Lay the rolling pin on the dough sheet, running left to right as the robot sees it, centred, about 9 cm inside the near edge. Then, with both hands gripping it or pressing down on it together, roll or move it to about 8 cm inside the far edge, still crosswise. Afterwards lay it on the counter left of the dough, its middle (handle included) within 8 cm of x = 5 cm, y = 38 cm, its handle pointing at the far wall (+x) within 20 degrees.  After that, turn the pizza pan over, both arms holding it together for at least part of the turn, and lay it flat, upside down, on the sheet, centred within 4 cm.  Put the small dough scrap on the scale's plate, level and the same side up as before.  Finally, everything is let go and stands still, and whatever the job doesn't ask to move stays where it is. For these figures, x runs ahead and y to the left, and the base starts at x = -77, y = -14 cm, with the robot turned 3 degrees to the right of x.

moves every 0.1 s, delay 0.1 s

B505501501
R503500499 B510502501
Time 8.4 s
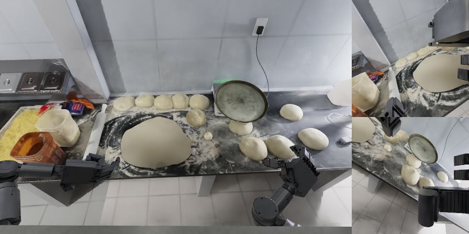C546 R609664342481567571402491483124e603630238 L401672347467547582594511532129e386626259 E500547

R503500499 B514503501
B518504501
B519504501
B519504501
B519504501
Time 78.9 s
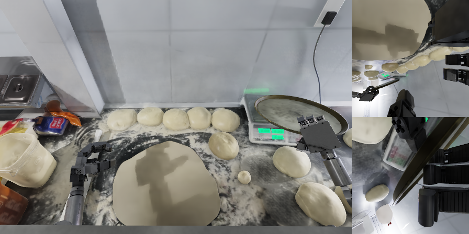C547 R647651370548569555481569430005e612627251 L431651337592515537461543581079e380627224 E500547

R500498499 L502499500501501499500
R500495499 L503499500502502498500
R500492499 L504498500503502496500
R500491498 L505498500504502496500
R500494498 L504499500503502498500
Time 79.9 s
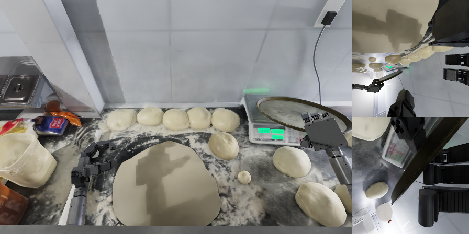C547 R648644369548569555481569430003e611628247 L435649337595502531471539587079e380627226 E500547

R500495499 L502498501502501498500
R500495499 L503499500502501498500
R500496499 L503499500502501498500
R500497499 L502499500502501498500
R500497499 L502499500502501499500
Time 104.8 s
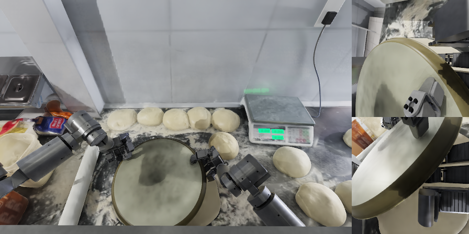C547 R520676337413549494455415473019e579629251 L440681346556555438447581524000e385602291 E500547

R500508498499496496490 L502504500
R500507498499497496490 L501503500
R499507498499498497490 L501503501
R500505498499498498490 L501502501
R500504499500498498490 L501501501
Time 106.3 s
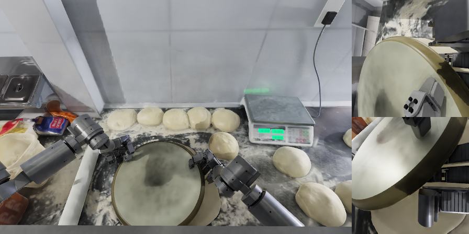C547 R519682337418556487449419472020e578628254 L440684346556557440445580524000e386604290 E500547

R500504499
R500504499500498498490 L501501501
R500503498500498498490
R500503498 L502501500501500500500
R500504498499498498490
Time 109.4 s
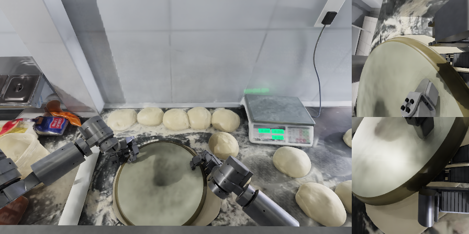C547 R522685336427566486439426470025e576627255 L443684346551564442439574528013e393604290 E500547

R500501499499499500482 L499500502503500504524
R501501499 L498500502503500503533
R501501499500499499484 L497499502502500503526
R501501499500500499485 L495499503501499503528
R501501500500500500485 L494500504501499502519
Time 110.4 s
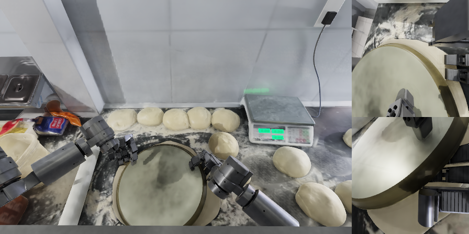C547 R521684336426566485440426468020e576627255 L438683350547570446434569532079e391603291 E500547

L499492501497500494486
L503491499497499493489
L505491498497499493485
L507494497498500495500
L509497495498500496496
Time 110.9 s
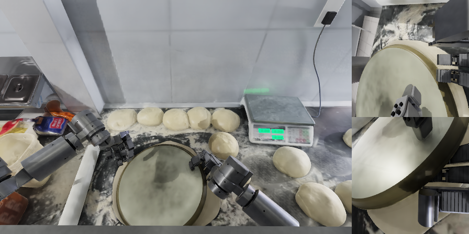C547 R521684336426566485440426468019e576627255 L439679350554561442442577527046e388602291 E500547

L511499494498500497492
L512500494499500498495
L512501495499499498500
L511501494499499497500
L512500494499500497493
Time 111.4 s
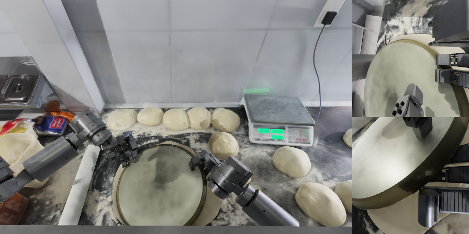C547 R521685336426566485440426469019e576627255 L445679347557557441446580526034e389603291 E500547

L512501493499500498493
L512501494499500498500
L512500494498500497500
L509503495499500498496
L507507496
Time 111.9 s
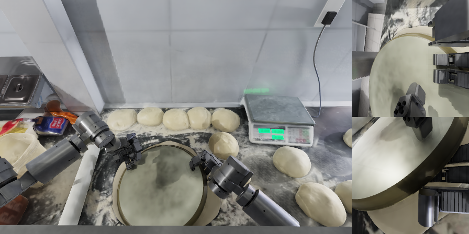C547 R521685336426566485440426469019e576627255 L450679344559554440449583525029e391604290 E500547

L503510498
L501512500
L501511499
L501508499
L501506499
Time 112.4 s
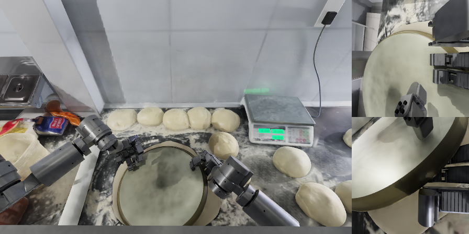C547 R522685336426566485440426470019e576627255 L451683345558555440449582526023e392606289 E500547

L501502499
R500500500500500498508 L501501498
R500499500
R501498500501500496521 L500501498
R502498500501500493521
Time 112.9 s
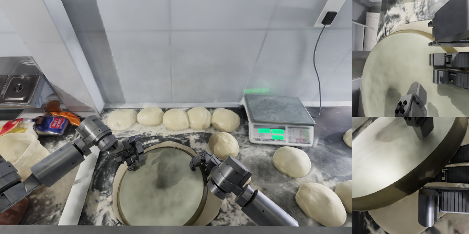C547 R522685335430569484437429469023e575627255 L451683345559554440450583526023e393606289 E500547

R502497501501500494533 L501501499
R501497501501501495525
R502498502501501495532
R504498502502501496524
R507498502502501497518
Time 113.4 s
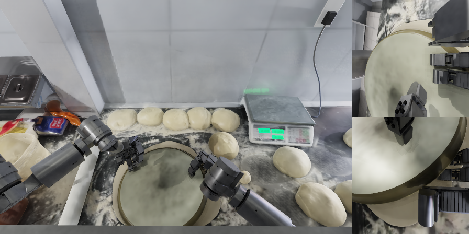C547 R523684335438577485430437466073e573626257 L452683345559554440450583525024e393606289 E500547

R510499502501501497512
R512499503500501498508
R512499503500501498506e508502505
R510500503501501498505
R507500502
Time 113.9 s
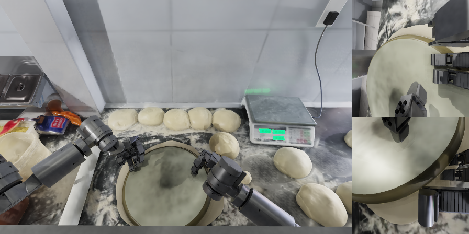C547 R529684337442580486427440466086e576626258 L453683344559553440451583525024e393606289 E500547

R504497501 L500499499
R502496501 L500496500
R503493502 L499492500
R505490501 L500489500
R506489501 L500488501
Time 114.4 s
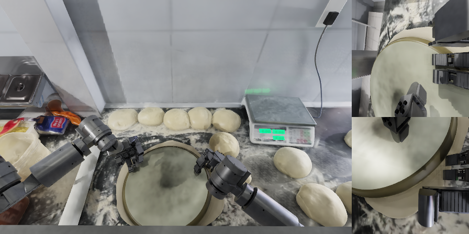C547 R532681337442580486427441466088e578627258 L452680343559553439450583524026e392605289 E500547

R506489502 L500488501
R505488502 L498488502
R504488501 L497487503
R503488501 L496488503500500499508
R504487501 L495488503500500499508
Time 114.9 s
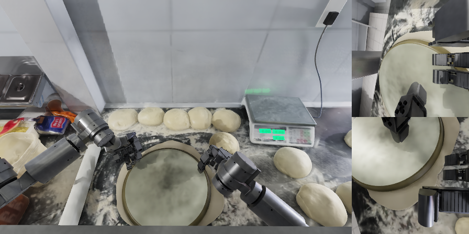C547 R535675337442580486427441466087e580627258 L450675344559553439450583524029e390604291 E500547

R504487501 L495488503500499500507
R503487502 L495488504500499500505
R503487502 L495489504500500500507
R503487501e496500498 L495489504500500500506
R503488501e496500498 L495488504500500500507
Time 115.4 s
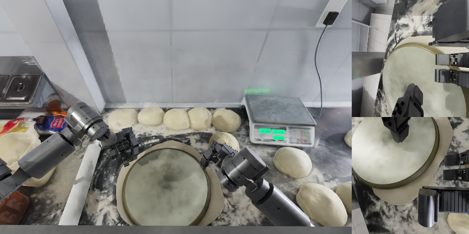C547 R537668338442580486427441465087e581627259 L447668346559553439450583523039e387602292 E500547

R502487501 L495488504500500500506
R503488501 L495489503501500500507
R503489501 L496489503501500499505
R502492501 L497492502
R501494501 L498495502
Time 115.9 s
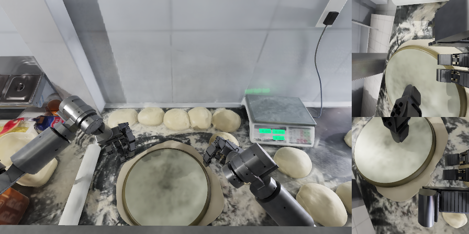C547 R539663338442580486427441466087e580627259 L445663347560553439450583524047e385600293 E500547

R500497501 L499497501
hold
hold
hold
R512499500502500495500e503502497
R542495498506497482500e514508488
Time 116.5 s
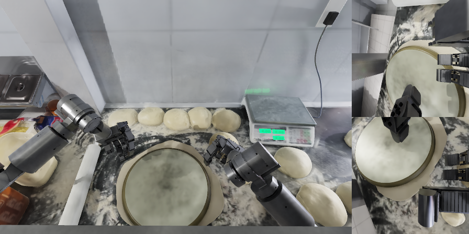C547 R541661339444582487425444465087e582628258 L444662347559553439450583524047e384599293 E500547

R561490496508496475500e521511481
R549491495506498480500e517508484
R520496497503500492500e507503494
R503499500
hold
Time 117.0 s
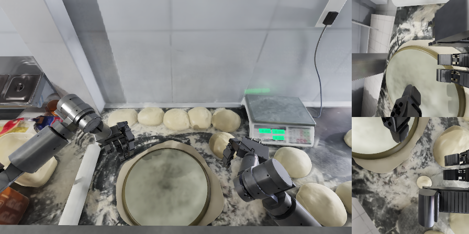C547 R560658337470595492414469458087e589631252 L444662347559553439450583524047e384599293 E500547

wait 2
R514510500502501495500e506503494
R544531500505500483500e520507478
R561543497507497474500e530508467
R546533494505495479500e525505473
R519513496502497491500e511502488
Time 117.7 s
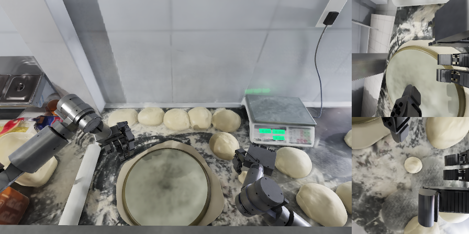C547 R580673335498600499411498454088e596633245 L444662347559553439450583524047e384599293 E500547

R503502499
hold
hold
hold
R500504500
R500507501
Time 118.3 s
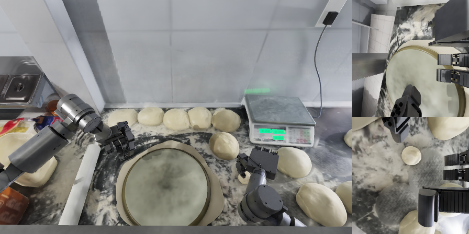C547 R581673335499600500411499454087e598633242 L444662347559553439450583524047e384599293 E500547

R500510501
R500513500
R499513501
R499513501
R500513501
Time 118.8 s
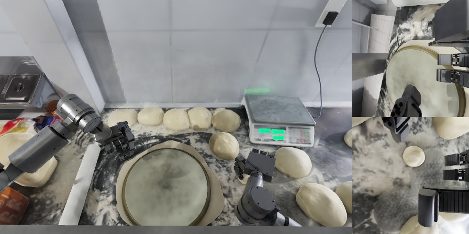C547 R580680335499600500411499454088e597633243 L444662347559553439450583524047e384599293 E500547

R500513501
R499513501
R499513501
R500513501
R500513500
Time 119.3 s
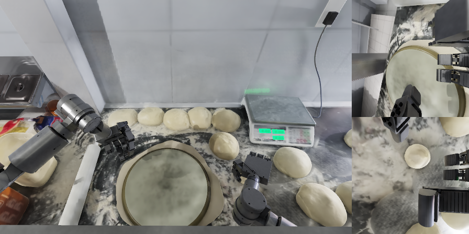C547 R580688336499600500411499454088e595633244 L444662347559553439450583524047e384599293 E500547

R500513500499500499496
R500513500499500500495
R500513500
R500514500
R500512500500500499490
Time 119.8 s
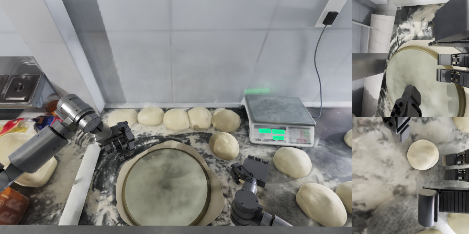C547 R580695336499600499411499454078e594632246 L444662347559553439450583524047e384599293 E500547

R500510500500500499490
R500507500500500500479
R500505500500500500476
R500504500500500500491
R500502500500500500485
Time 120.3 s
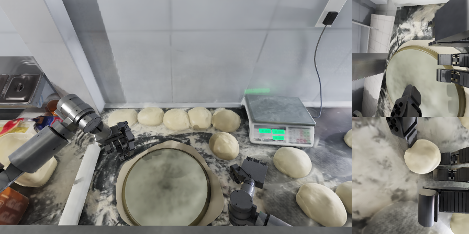C547 R580697337499600501411500454045e593632247 L444662347560553439450583524047e384599293 E500547

hold
hold
R499498499
R499495500
R500492500
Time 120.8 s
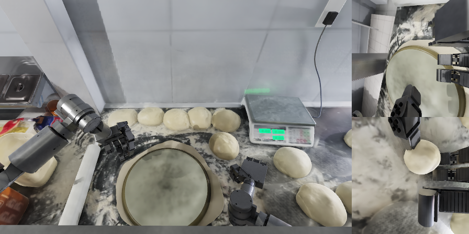C547 R580696337500600500411500454040e593632247 L444662347560553439450583524047e384599293 E500547

R500489500
R500488500
R500488500
R500488500
R500487500
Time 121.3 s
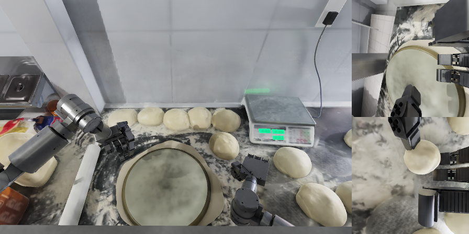C547 R580690337500600500412500453040e595633245 L444662347560553439450583524047e384599293 E500547

R500488500
R500488500
R500488499
R500488500
R500488500
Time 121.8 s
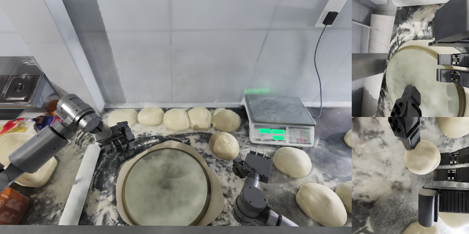C547 R580683337500600500412500453040e596633244 L444662347560553439450583524047e384599293 E500547

R499487500
R500488500
R500488500
R500488500
R500488500
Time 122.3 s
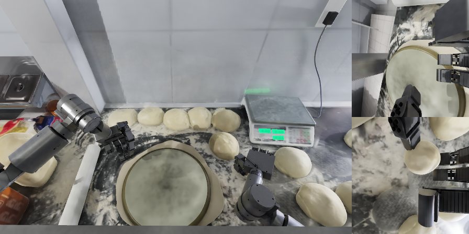C547 R580676337500600500412500453040e596633243 L444662347560553439450583524047e384599293 E500547

R500490500e497501494
R500493500e496501493
R499497499
hold
hold
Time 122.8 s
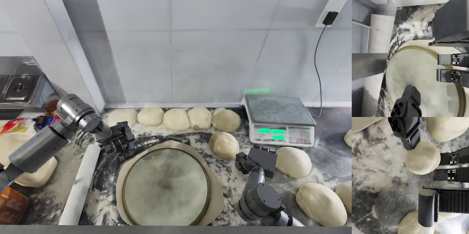C547 R580673336500600500411499454040e597633243 L444662347560553439450583524047e384599293 E500547

hold
R503500505e504500504
R510499519499497499500e511499515
R520495536498495498500e519496527
R527487549498495499500e525492537
R531478556499495500500e529487542
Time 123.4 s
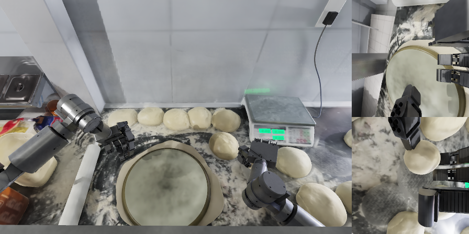C547 R588670350501600497414499449039e603631252 L444662347559553439450583524047e384599293 E500547

R532470558501495501500e529483541
R530465553502496502500e527482536
R524467540502497502500e521483528
R514478524502498501500e513489516
R505491510e505496506
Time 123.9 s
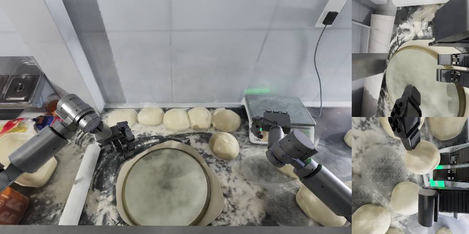C547 R602654374499600500418500443039e614624268 L444662347559553439450583524047e384599293 E500547

R500498502
hold
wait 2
R501501503e500500501
R504500511501499499500e501497505
R506499520503499498500e501494510
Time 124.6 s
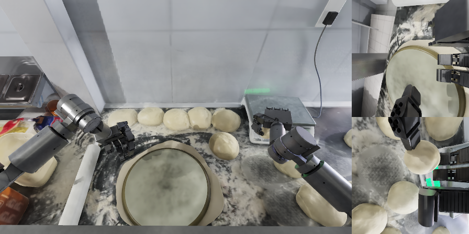C547 R602655376500600500419500442039e615622271 L444662347559553439450583524047e384599293 E500547

R509499529503498497500e500491516
R513499535503497496500e500488519
R515499538503497497500e500485522
R517499539502497497500e500482524
R519500537501497498500e499480524
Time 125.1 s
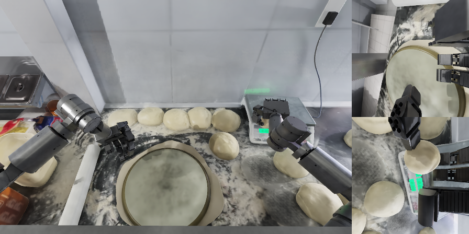C547 R609655394506600505422508438039e616615281 L444662347559553439450583524047e384599293 E500547

R520502534500497499500e500479523
R519503530499497500500e499478522
R519503525498497501500e500478520
R517504519497497503500e500479518
R514504514497498503500e500481515
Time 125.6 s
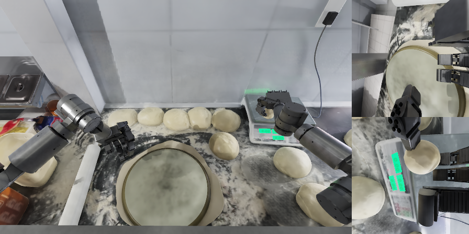C547 R620657409503600503425505434039e615604292 L444662347560553439450583524047e384599293 E500547

R511503510497499503500e499484512
R508502506498499502500e500488508
R504502503e501494504
R502501501e501498501
hold
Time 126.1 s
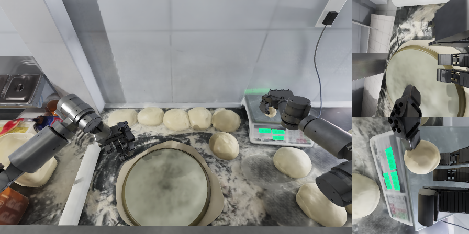C547 R623659412500600500426500433039e615598296 L444662347560553439450583524047e384599293 E500547

hold
R500500500500499500506
hold
hold
hold
